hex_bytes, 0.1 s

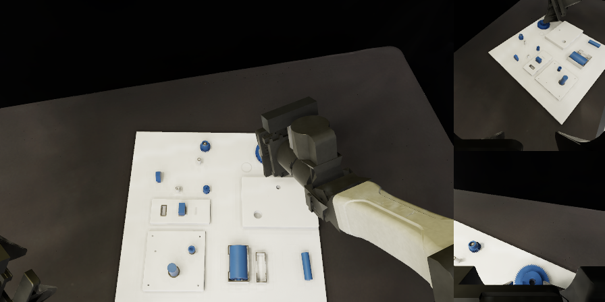R 111 692 360, -33 55 77, 91 -2 41, 44. L -264 575 95, 51 69 52, 71 0 -70, 74. Camera 744, 2 89 46, 100 -3 0

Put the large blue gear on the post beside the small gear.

7ED80D8157FD80080865E800800800800800800000
